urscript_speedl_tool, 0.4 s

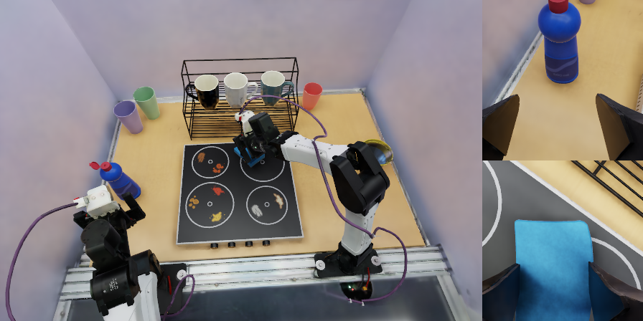R 17 799 537, -44 71 55, 78 0 62, 65. L -363 677 272, -42 23 88, 90 -1 44, 84. Camera 879, -1 85 52, 100 2 0

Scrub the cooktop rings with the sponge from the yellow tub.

speedl(in_tool([-0.085, 0.002, 0.000, -0.04, -0.19, 0.03]), a=5) # right
rq_move(181) # right
speedl(in_tool([0.000, 0.000, 0.000, 0.00, 0.00, 0.00]), a=5) # left
rq_move(0) # left
